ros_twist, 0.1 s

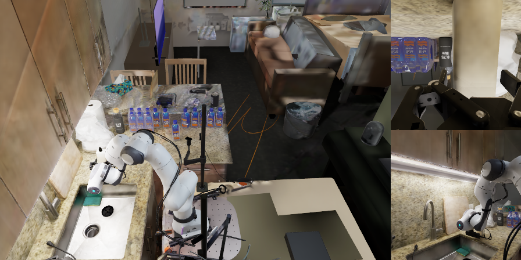R 522 -468 249, 4 -98 -21, 100 4 0, 79. Camera 17 964 1626, -7 -77 -63, -100 10 0

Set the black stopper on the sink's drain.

twist: {linear: {x: 0.000, y: 0.028, z: 0.007}, angular: {x: 0.00, y: 0.00, z: 0.00}}
gripper: {position: 0.079}
